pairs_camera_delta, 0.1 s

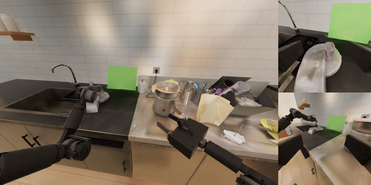R 134 142 459, -62 -30 72, 78 -30 55, 86. L -399 -43 814, -17 -15 97, 98 -8 16, 86. Base. Head 11 28. Camera 544, 1 -88 -48

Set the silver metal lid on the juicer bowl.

R: position x=+0 y=+0 z=+0 rotation rx=+0.0 ry=+0.0 rz=+0.0 | L: position x=+0 y=+0 z=+0 rotation rx=+0.0 ry=+0.1 rz=+0.1 | base forward=+10 left=-3 turn_left=-0.1
